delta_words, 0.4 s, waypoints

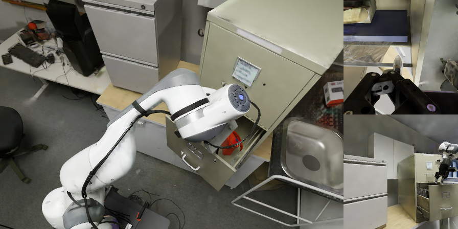R 47 652 382, -30 90 31, -71 0 -70, 58. Camera 1103, 0 83 56, 100 0 0

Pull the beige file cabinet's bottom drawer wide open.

R left 16 down 37 away 16 ccw 1 close 1
